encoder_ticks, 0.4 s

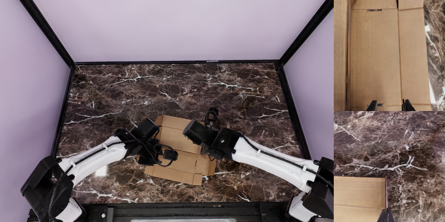R joints 61 109 86 -50 30 65, 303 -92 135, 55 -4 -83, -22 -97 -9, 2. L joints -44 102 64 -36 25 55, 212 91 71, -13 -48 -87, -97 22 2, 26. Camera 40 58 908, 42 0 -91, -1 -100 -1
2738,3283,3032,1483,2386,2793,2,1542,3211,2780,1636,2331,2669,26

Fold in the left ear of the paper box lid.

2754,3372,3159,1292,2455,2880,0,1542,3211,2780,1636,2331,2669,26
